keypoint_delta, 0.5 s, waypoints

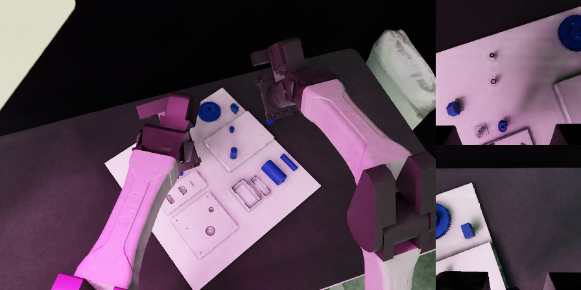R 132 685 446, -16 85 50, 95 1 30, 12. L -84 683 307, -12 88 46, 94 -4 33, 28. Camera 757, 0 88 47, 100 0 0

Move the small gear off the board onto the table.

R536538505522498513499497503 L502518497491508484500505486
